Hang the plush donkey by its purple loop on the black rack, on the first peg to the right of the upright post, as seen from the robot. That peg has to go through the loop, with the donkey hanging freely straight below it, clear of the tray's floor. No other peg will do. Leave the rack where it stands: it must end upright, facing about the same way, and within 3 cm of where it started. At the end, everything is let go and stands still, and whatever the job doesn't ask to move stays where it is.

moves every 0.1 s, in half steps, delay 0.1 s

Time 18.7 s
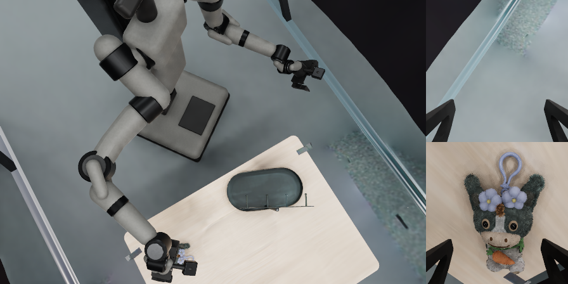C580 R458767194506600500481502402089e415696268 L612798373573565479457520412089e501747414

R508520488
R505520491
R505510491
R511500491497500495500
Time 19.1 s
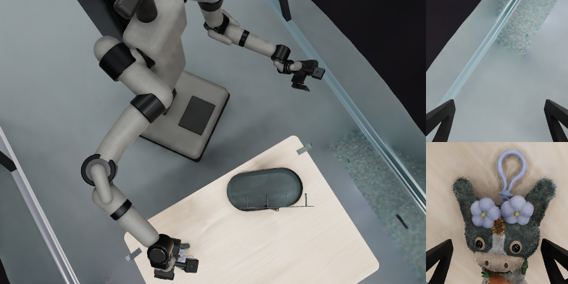C580 R458773194505600501481502402089e418693266 L612798373573565479457520412089e501747414

R510502489
R498516496
R499520503
R502512499
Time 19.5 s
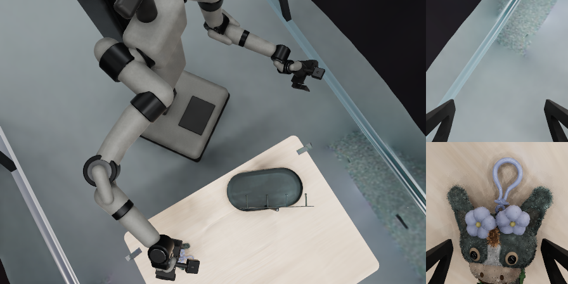C580 R459774192507600499481500402089e419694266 L612798373573565479457520412089e501747414

R501508497
R500512500
R498510501
R498504501500502500495
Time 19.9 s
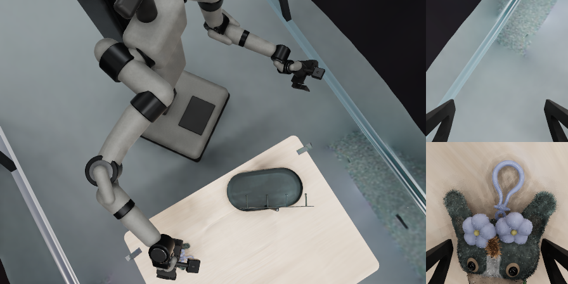C580 R459777192507600499481500402089e420696266 L612798373573565479457520412089e501747414

R499498498500502500495
R499498498500500500492
R497498499500500500492
R496500502500502500492
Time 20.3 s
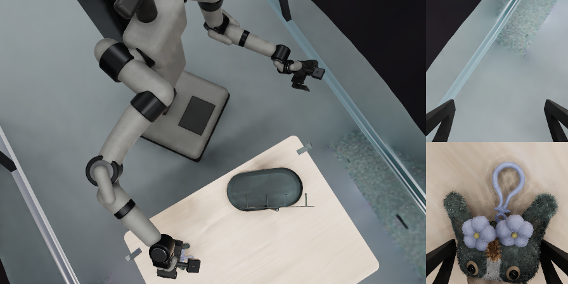C580 R460777192507600498482500402078e420696266 L612798373573565479457520412089e501747414

R497500499500502500492
R497500499500500500492
R499496498500500500492
R500498500500500500492
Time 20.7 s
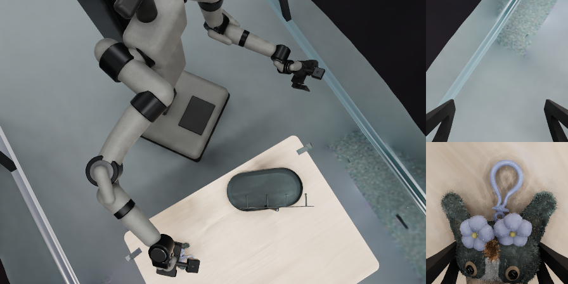C580 R459777192507600499481500402067e420696266 L612798373573565479457520412089e501747414

R500498500500500500492
R500498500500500500492
R500496500500500500495
R500498500500500500495
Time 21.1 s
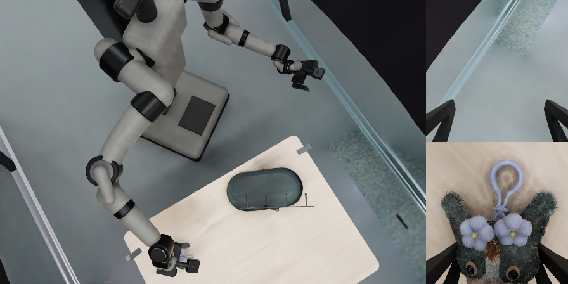C580 R459777192507600499481500402066e420696266 L612798373573565479457520412089e501747414

R500498500500500500506
hold
hold
hold
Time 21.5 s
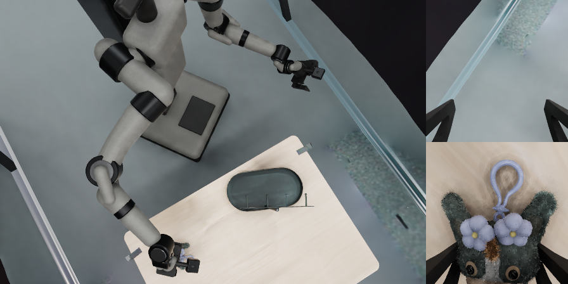C580 R459777192507600499481500402066e419696266 L612798373573565479457520412089e501747414

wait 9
R487474495498502496500
R498462501498500492500
R496450500496496495500
R493478514
R477498517501506488500
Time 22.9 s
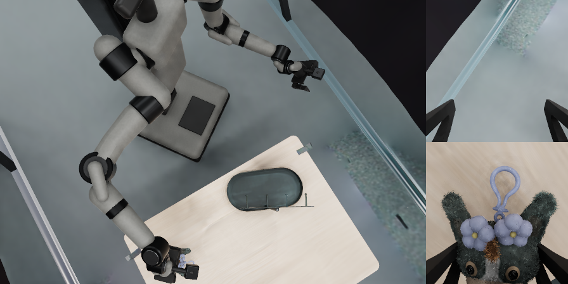C580 R461765190515599495481498402066e414698269 L612798372573565479457520412089e501747414

R483494515499512474500
R487474506493516466500
R488476508493516466500
R485478507491516467500
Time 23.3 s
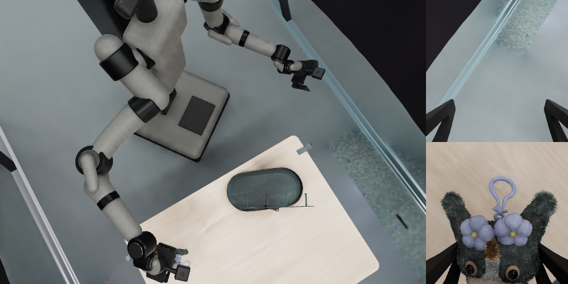C580 R459761191532594490473499404066e407707274 L612798373573565479457520412089e501747414

R485478505489518467500
R486476504489518467500
R488476503490516469500
R486472502488516468500
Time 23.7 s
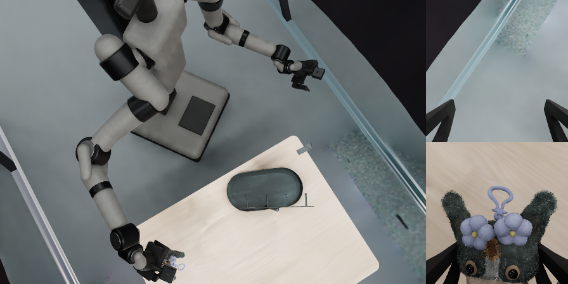C580 R456756191552582477460500408066e401719284 L612798373573565479457520412089e501747414

R487466501484516465500
R488464499481516465500
R486466498480518467500
R483466497480518467500
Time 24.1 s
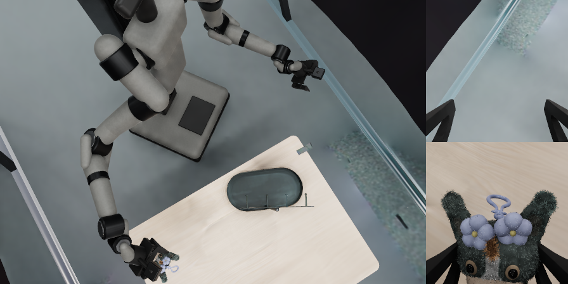C580 R453751191565566462450499414066e401729293 L612798373573565479457520412089e501747414

R482464499479516468500e523552551
R479466498479518468500e528550551
R477466497477518469500
R474468496476518471500
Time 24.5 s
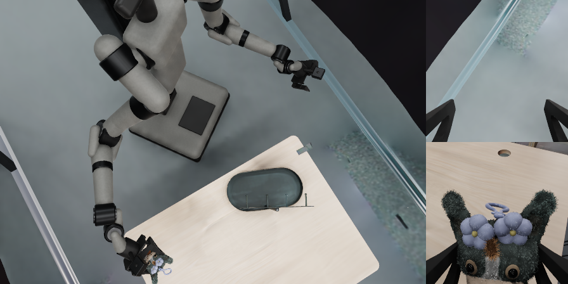C580 R450746190572544446440500420066e405739303 L612798373573565479457520412089e501747414

R475468498476518471500
R473468499476518471500
R471468500477516473500
R482478499486510484500
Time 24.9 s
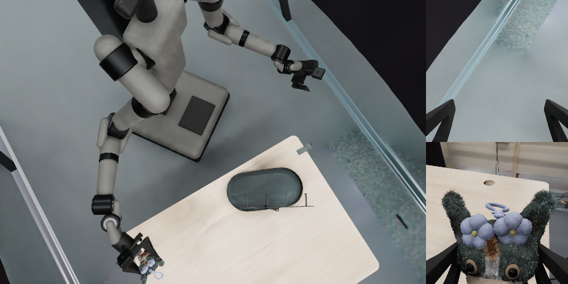C580 R445742189571524434432499427066e409744309 L612798373573565479457520412089e501747414

R491484500495504494500
R496486500
R497484499
R496486500
R496486500
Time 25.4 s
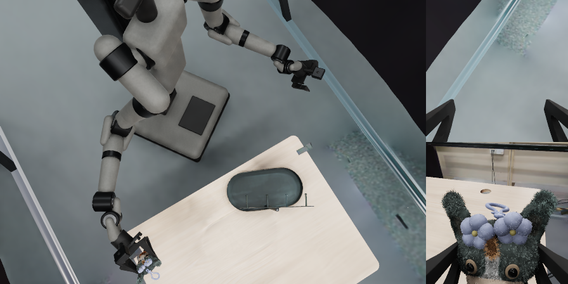C580 R444741189570518431430500428066e412746312 L612798373573565479457520412089e501747414

R497488499
R500492500
R500494500
R500494500
R500496500
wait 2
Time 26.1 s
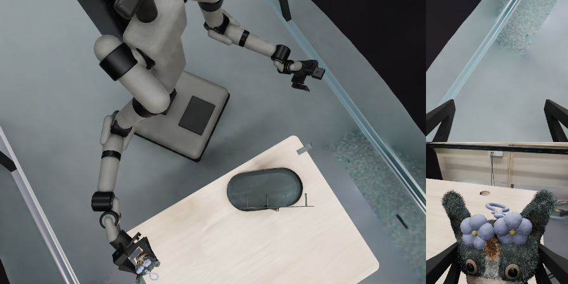C580 R444740189570517431430500429066e412746312 L612798373573565479457520412089e501747414

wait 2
B502505501
B502510502
B503515502
B502518502
B502520502
B502520503
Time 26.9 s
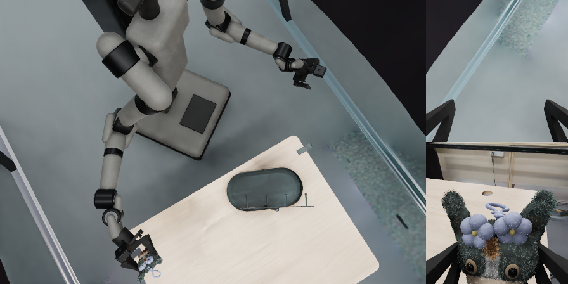C580 R446740193570517431430500429066e414746315 L614798376573565479457520412089e503747417

B502520503
B502519503
B502519502
B502519502
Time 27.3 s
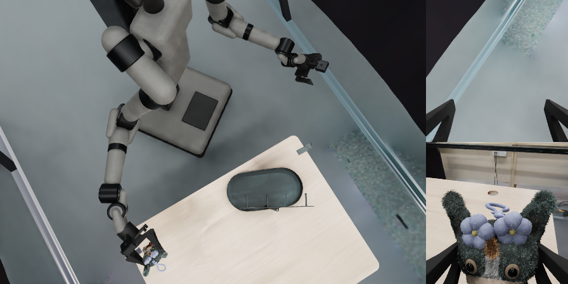C580 R450740197571517432430500428065e417746319 L617798382573565479457520412089e505747422

B502519503
B502520503
B502520503
B501520502
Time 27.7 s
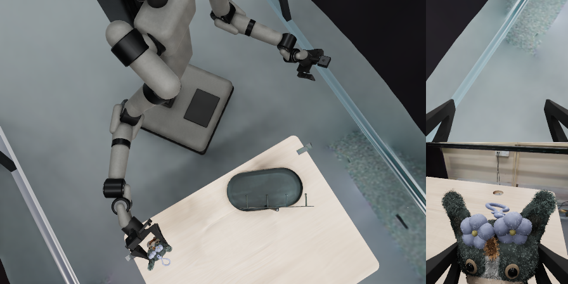C580 R454740201571517432431500428065e420746323 L619798387573565480458520412089e508747427

B501519502
B501519503
B502519503
B502519503
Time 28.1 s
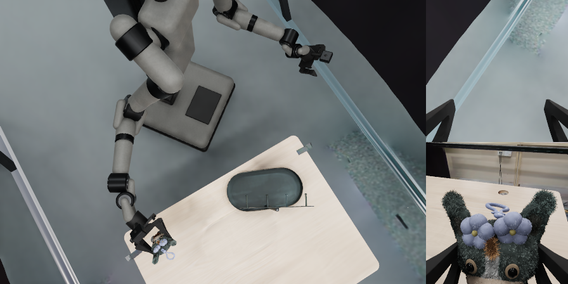C580 R457740206572517432431500427065e423746328 L622798392573565480458520411089e510747431

B502519503
B502520503
B502520502
B502520502
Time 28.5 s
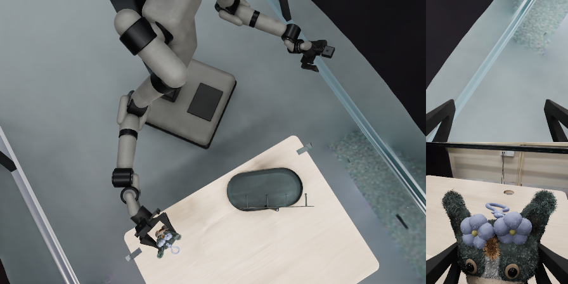C580 R461740210572517433432500427065e426746332 L624798398573565481459520411089e512747436

B502519502
B502519503
B502519503
B502519503
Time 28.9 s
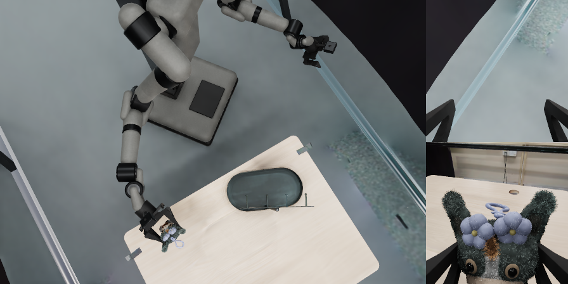C580 R464740214572517433432500427065e428746336 L627798402573565481459520411089e514747440

B502520503
B502520502
B501520503
B501519503
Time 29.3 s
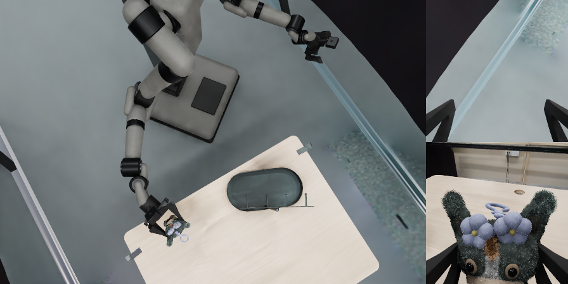C580 R468740219573517433433500426065e431746340 L629798408574565482460520411089e517747446

B501519503
B502519502
B502519502
B502519503
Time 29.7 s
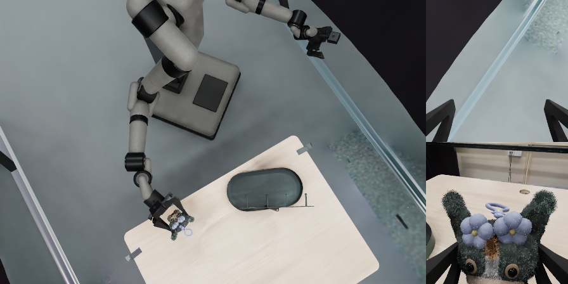C580 R471740224573517434433500426065e434746345 L632798414574565482460520410089e519747450

B502519503
B502520503
B502520502
B502520502
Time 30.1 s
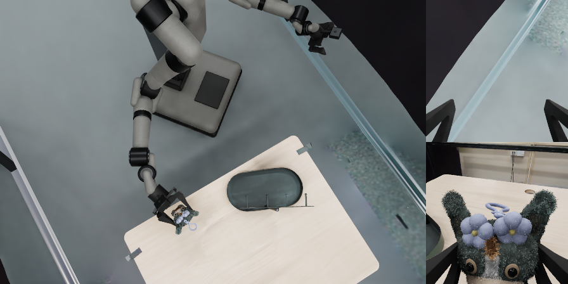C580 R474740228573517434433500425065e437746348 L634798419574565482461520410089e521747454

B502520503
B502519503
B502519503
B502519502
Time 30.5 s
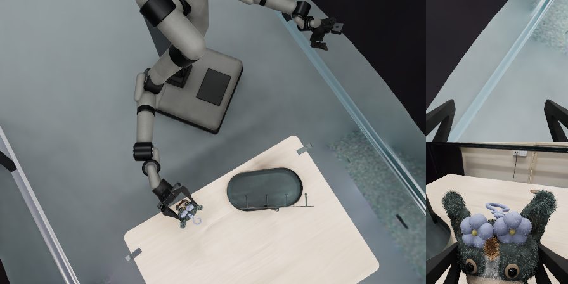C580 R478740233574517435434500425065e440746353 L636798425574565483461520410089e523747460

B502519502
B502519503
B502519503
B501519503
